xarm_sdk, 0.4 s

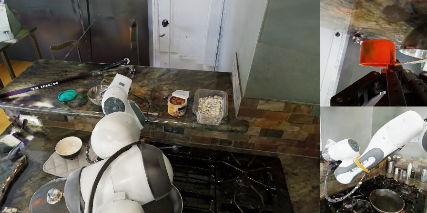R 835 361 265, 87 31 -37, -41 88 -23, 6. Camera -46 -3 882, 78 14 -61, 18 -98 0
arm.set_servo_cartesian([834.5, 361.4, 265.4, -148.4, 64.1, -126.1])
arm.set_gripper_position(53)

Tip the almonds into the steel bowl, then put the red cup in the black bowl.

arm.set_servo_cartesian([802.5, 405.2, 305.3, -170.2, 67.6, -153.7])
arm.set_gripper_position(0)
